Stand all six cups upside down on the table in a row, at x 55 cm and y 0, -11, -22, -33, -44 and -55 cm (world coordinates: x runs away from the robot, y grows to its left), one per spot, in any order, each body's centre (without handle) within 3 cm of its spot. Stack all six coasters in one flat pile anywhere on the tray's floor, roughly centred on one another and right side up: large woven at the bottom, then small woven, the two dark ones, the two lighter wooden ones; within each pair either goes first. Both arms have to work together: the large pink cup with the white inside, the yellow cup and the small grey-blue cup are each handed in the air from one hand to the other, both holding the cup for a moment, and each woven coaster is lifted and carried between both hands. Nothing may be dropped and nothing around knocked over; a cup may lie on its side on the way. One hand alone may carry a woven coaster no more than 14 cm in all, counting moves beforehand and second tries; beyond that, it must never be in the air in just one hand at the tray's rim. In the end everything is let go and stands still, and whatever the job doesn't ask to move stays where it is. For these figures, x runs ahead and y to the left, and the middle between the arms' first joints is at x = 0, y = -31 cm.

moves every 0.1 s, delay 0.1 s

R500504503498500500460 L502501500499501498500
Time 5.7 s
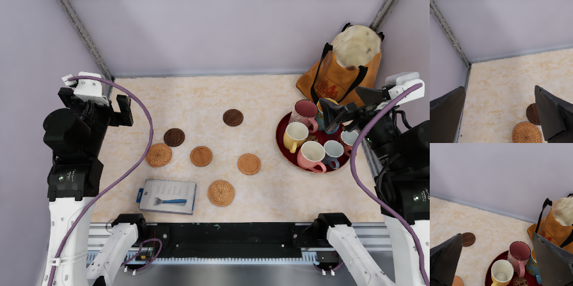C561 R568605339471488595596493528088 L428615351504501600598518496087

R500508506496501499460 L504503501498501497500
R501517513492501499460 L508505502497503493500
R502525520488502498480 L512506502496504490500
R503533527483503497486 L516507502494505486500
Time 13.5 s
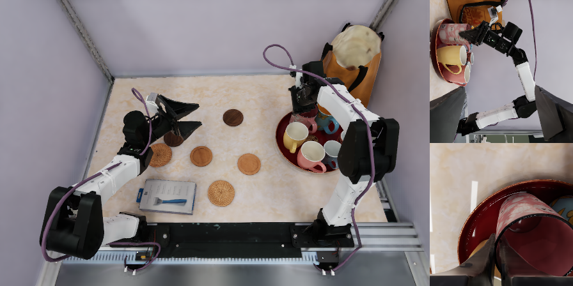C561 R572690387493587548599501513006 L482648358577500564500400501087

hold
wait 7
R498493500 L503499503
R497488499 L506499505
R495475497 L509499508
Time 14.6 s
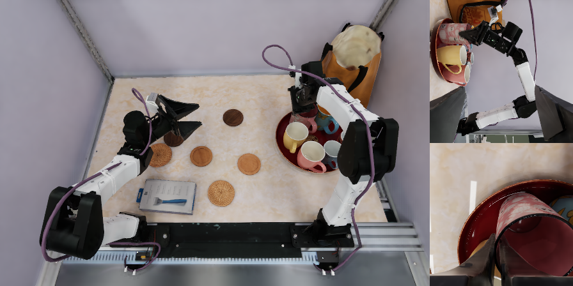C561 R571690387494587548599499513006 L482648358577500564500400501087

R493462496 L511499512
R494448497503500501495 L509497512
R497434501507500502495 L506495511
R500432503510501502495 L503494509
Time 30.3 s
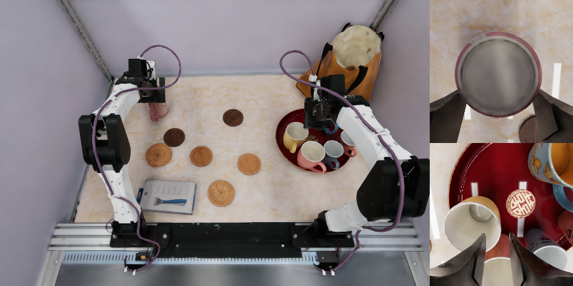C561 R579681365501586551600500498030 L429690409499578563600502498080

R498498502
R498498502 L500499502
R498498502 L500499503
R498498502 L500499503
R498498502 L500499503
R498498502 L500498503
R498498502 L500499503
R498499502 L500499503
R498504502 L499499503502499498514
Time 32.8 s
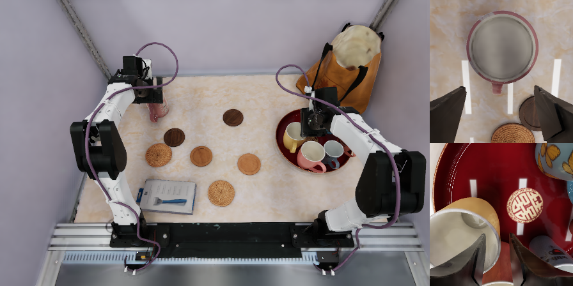C561 R579694364501587549600500498030 L429683402499579561600502499086

R499497504502500501470 L504469489
R499497503501500501470 L504468490503501500500
R499497502501500500482 L504470491503501500500
R499498502501500500495 L504472493503501500500
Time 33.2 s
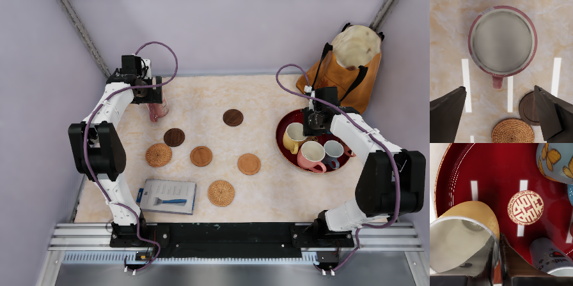C561 R579693365500587550600500499006 L429681400499580560600502499086

R500498502501501500495 L504474493504501500500
R500498502501501500495 L504475494503501500500
R500498502 L504476494503501500500
R500498502 L504476494503501500500
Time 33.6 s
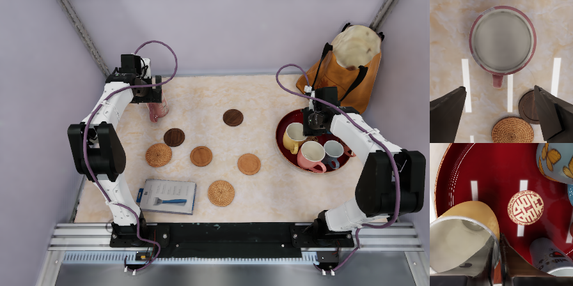C561 R579693365500587550600500499006 L429680400499580560600502499086

R500498502 L504478495504501500500
R500498502 L503483497503500500500
R500498502 L502493499
R500498501 L502504500
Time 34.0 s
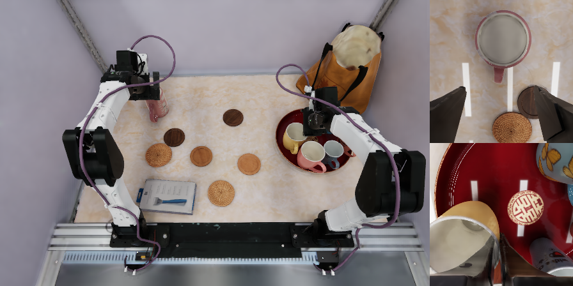C561 R579693365500587550600500499006 L429673399499577564600502500086

R500498502 L502509500
R499498501 L501509500
R500498501 L500509500
R500498501 L500509500
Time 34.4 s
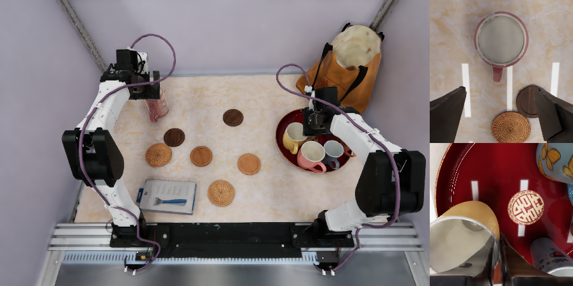C561 R579693365500587550600501498006 L429672398499577564600502499086

R500498502 L499509501
R500498501 L499508501
R500498501 L500508501
R500498501 L500507500
R500498501 L500504500
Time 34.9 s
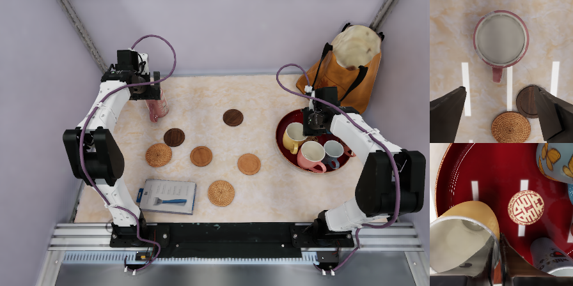C561 R579693365500587550600501498006 L429673399499577563600502499086

R500498501
R500498501
R500492503
R500487506
R500475507
R500469504
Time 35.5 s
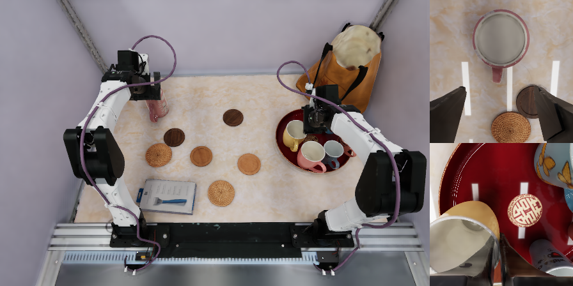C561 R579690367500585552600501498006 L429674399499578563600502499086

R500467499496499500495 L503500498500500498500
R500470494494499500495 L506498497500500496500
R496480490492499503495 L512495493501501492500
R493490488491499505495 L518491490501501488500
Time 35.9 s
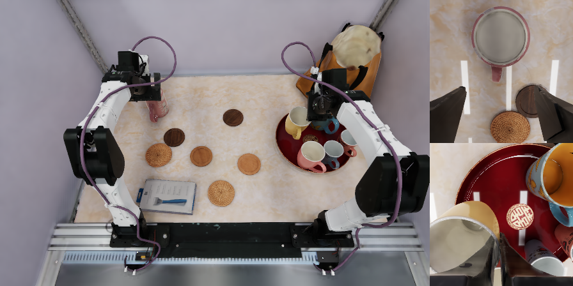C561 R579676372500582557600501498006 L430675398499578562600501500086

R485500487491499511495 L528485485501501482500
R478504487491498516495 L534475482503501477500
R470503489493498522495 L541467478505501473500
R465499492494498526495 L544464475505501471500
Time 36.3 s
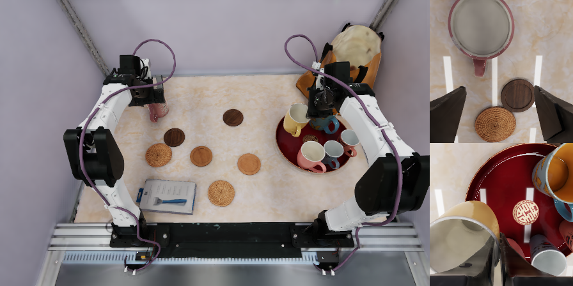C561 R576673371494584554600508498006 L436677394510580560599486501086

R461496495496498529495 L546464476505501469500
R458493496496498532495 L547465478505501468500
R456492497497498533495 L547467478505501468500
R455491498498497534495 L547467478505501468500
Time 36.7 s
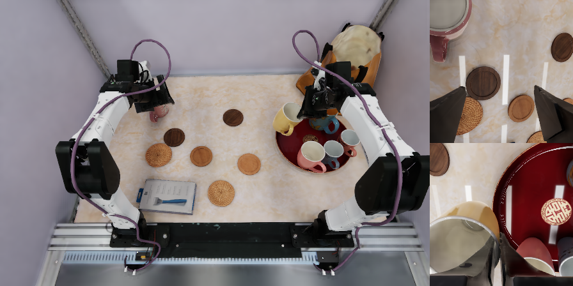C561 R569671370478582553596527498006 L446672388527575561593464502086

R454491499498497535495 L547464479505502467500
R454494497498497535495 L547462480506502467500
R454495494497496536495 L546461480506502467500
R454493494497496536495 L546461479506501467500
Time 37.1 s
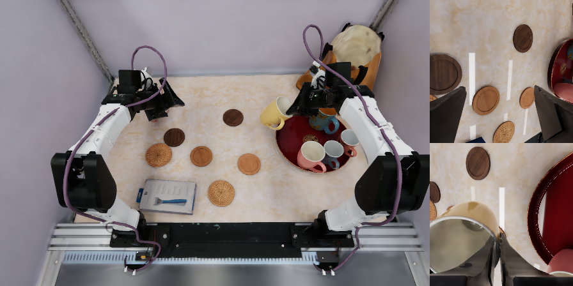C561 R557668372455571554584555498006 L459668380548563561577437504086

R453487494498495536495 L545459479506501467500
R452483495500495536495 L544458480507501467500
R451481494501494537495 L543457481507501467500
R450479492501494537495 L542457481507501467500
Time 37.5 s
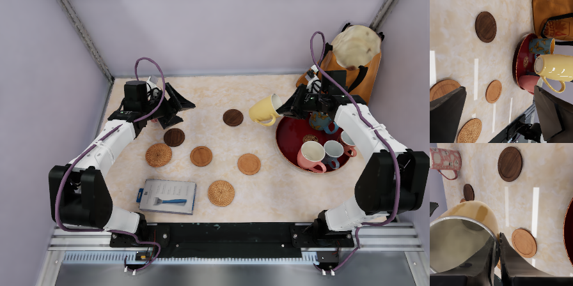C561 R549668373440559555568573495006 L470665373561550562559420506086

R451476492502493537495 L540456481507501467500
R454472493503494536495 L539455481508501468500
R457472493504493535495 L535455483508500469500
R461475492503493532495 L531456485508500472500
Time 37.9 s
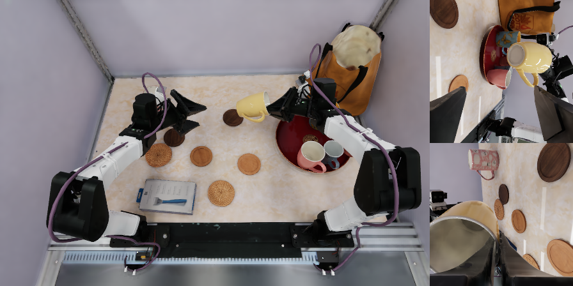C561 R536664374425535556539592496006 L484660365573529562532405507086

R472483492502494524495 L518460492508498479500
R476487492501494520495 L513462495508497482500
R480488492502495518495 L511465496508497484500
R483492491502495515495 L509471496507498487500
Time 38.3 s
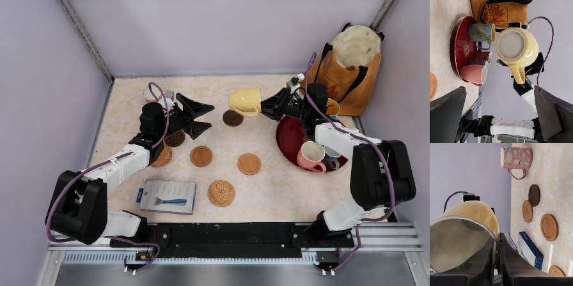C561 R528659375418516555518598499006 L492655362577514562513401506086

R486497490501495512495 L510476499507498490500
R489498490500496509495 L508479503506498492500
R491498491500497508495 L508484505505498494500
R491501490500497507495 L508489506504498495500
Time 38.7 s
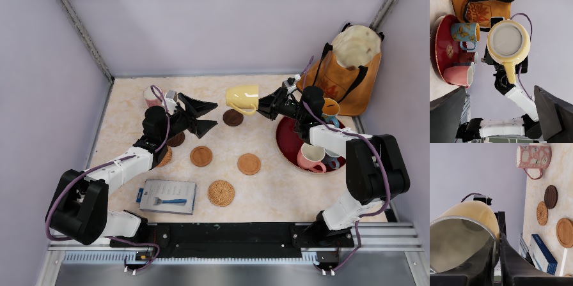C561 R525657375416506555507600501006 L496650360578505562504400503086

R492505490499497505495 L506491506503498496500
R493507492499498504495 L506489507504499497500
R493507492499498504495 L506488508504499498500
R494507492499498504495 L506487508504499498500
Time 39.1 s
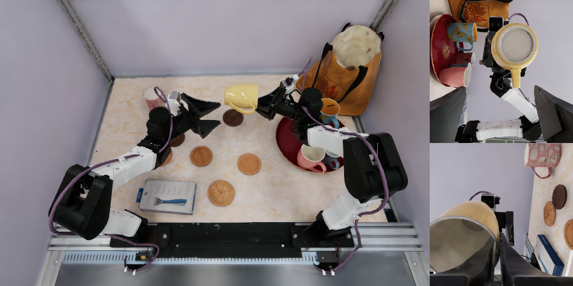C561 R523655374415501553502600502006 L498651361578504563501400504086

R495508493498499503495 L505485507505499498500
R497509493498499502495 L503481506506499498500
R497509493 L501479506507499497500
R497509493 L501479506507499497500
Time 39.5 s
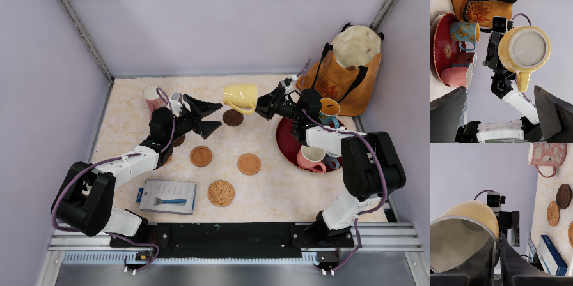C561 R522655374415499553500600502006 L499653362578505563502400506086

R497510493 L501479506507499498500
R498509494 L501482505506499498500
R499506497 L500489503504499499500
L500497501
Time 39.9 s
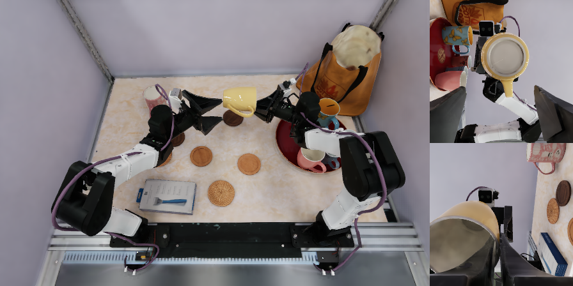C561 R522657373415499552500600500006 L499649363577501563500400501086

hold
hold
hold
hold
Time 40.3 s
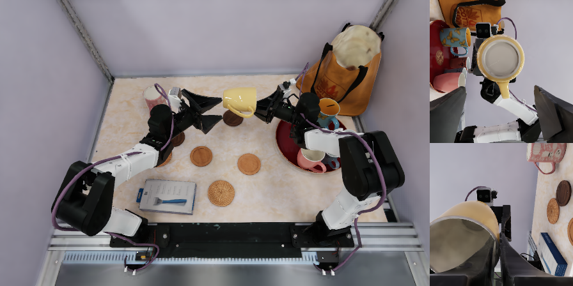C561 R521657372415499552499600501006 L499648363577499564499400500086

hold
hold
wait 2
L504501502
L507500505
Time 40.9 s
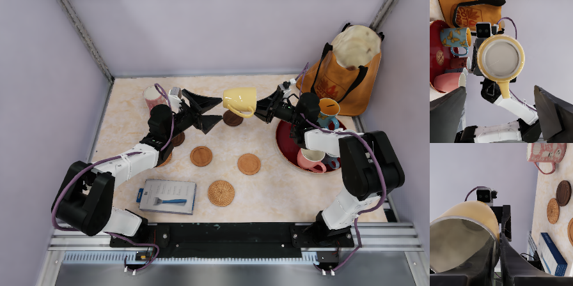C561 R521657372415499552499600501006 L499648363577499564499400499086

L514499510
L518497515
L520498517
L519500517
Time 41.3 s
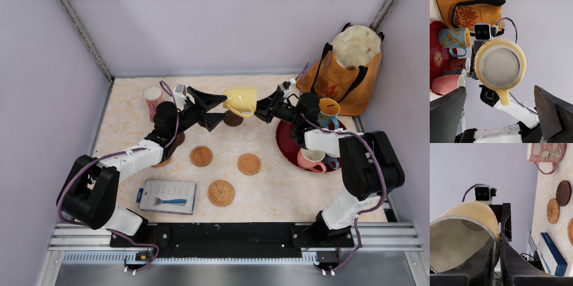C561 R521657372415499552499600501006 L504647366578499563499400499086

L514501514
L511501512
L509500510
L508500509
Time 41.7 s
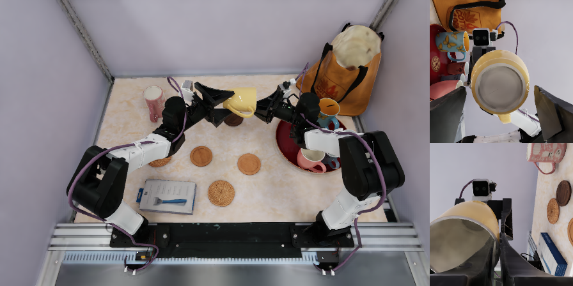C561 R521657372415499552499600501006 L509647370577499563499400499086

L508501507
L507502507
L507502507
L503503504
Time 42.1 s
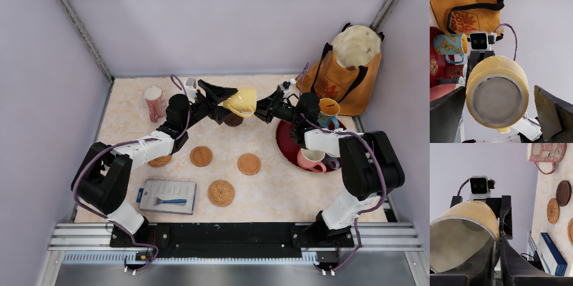C561 R521657372415499552499600501006 L511646372577498564499400498086

L500504502
L498504500498500501460
L498504500498500501460
L498502500498500500460
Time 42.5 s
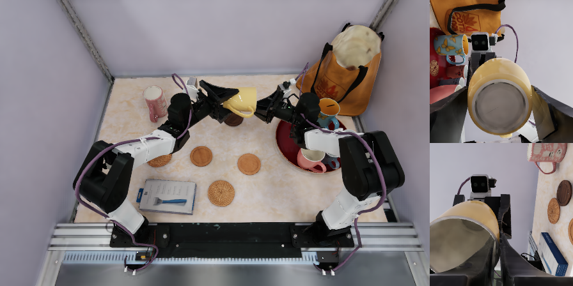C561 R521657372415499552499600501006 L512647372577499564500400499076

L498501500499500500460
L498501500499500500460
L498501500
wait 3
R500500500500500500517
R500500500500500500517
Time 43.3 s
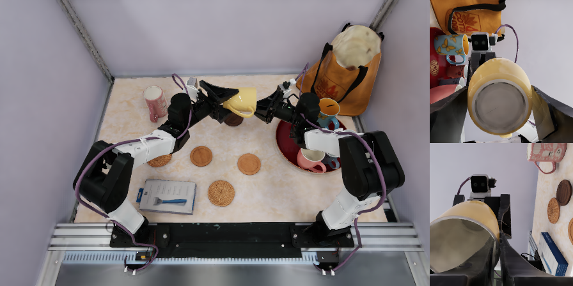C561 R521657372415499552499600500007 L512647372577499564500400499076

R500500500500500500515
L499495499
L499494499
L499494499
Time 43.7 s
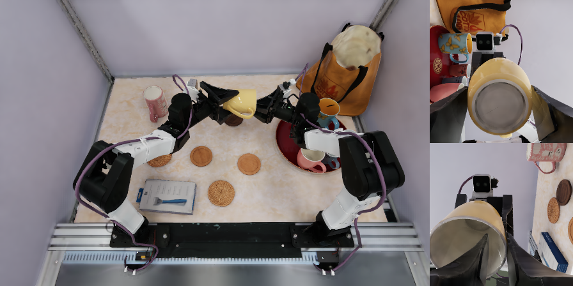C561 R521657372414499552499600500022 L512649372577502564501400502076

L499494499
L499494499
L500494500
R505500500 L500494500
R511500500 L500494500
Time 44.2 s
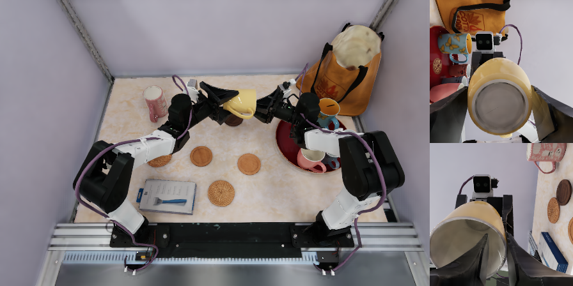C561 R521657372414499552499600500022 L512649372577502564501400501076

R523500500 L494495500
R533500499 L489496501501500500490
R537500497 L484500504501500504490
R535499494500498499500 L480501507501500507490
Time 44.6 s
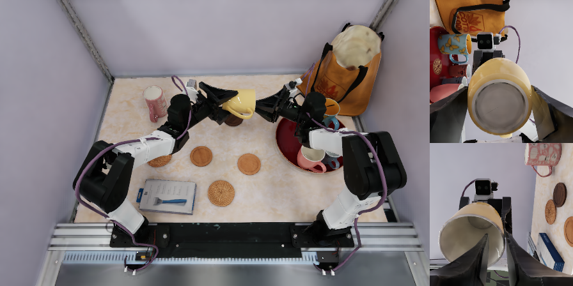C561 R528658374416500554499600499022 L511649373577501564501400501076

R525497490501497497508 L479505509500500512490
R517498487501496494508 L480507510500501516490
R512502484499497489506 L479508513500502521490
R511507483498497485500 L478506517501502524490
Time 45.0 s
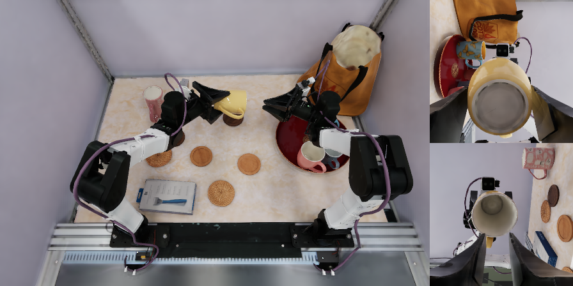C561 R537657374416501555502600501029 L504655377574511566512401503076

R514512483496499480500 L476507519502503526490
R516514484496500477500 L474513519501503528490
R518515484496500474500 L474521518499503529490
R520516483496501472500 L474528518497503530490
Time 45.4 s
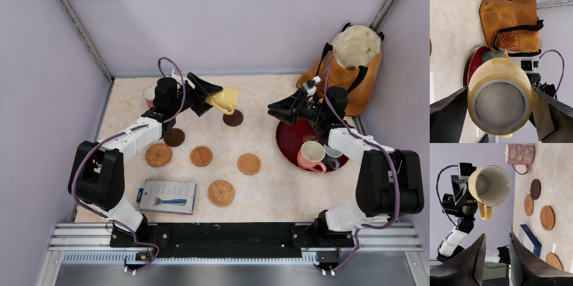C561 R541658369417515554519598500029 L496655384569524568533406500076

R522520482494501470500 L473535519495502531490
R523521480494502469500 L471538520494501532490
R523522479493502469500 L469537520494500532490
R524521477494502469500 L467534520494500532490
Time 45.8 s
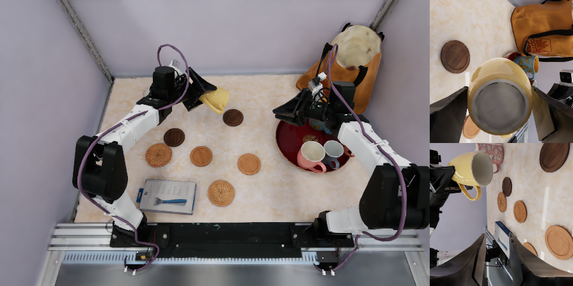C561 R546661366425537555544590499029 L489662391561542568557418500076

R525519477494502469500 L467532520495500531490
R525517477495502469500 L466532520495500531490
R526515477495502469500 L465532519495500531490
R525513477495501469500 L464531518494500532490
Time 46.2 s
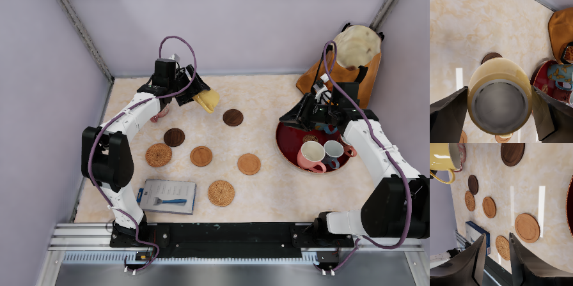C561 R553666361441558556567574493029 L481669399546557568577436501076

R524512477495501469500 L463530518494500532490
R524511478496501469500 L462528518495499532490
R525511478496501469500 L462528516495499531490
R526509479496502469500 L462527515494499530490
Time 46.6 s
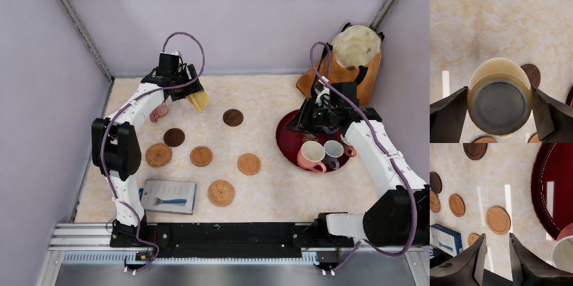C561 R559670356460574554584553490029 L473677407528568568592460502076

R527507480496502469500 L465525513494499527490
R527506481497502470500 L466522512495499525490
R526505482497502473500 L470525508495499522490
R525503484498502475500 L473528507495499520490
